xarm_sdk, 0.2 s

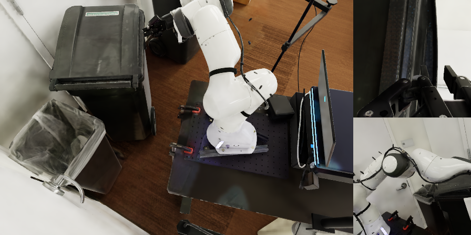R 469 475 128, -63 77 -9, -9 5 99, 28. Camera -434 118 998, 44 10 -89, 19 -98 -1
arm.set_servo_cartesian([469.2, 475.3, 128.0, 95.4, 2.2, -140.8])
arm.set_gripper_position(267)

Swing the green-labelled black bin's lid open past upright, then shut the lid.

arm.set_servo_cartesian([479.5, 480.5, 129.7, 90.3, 0.5, -141.0])
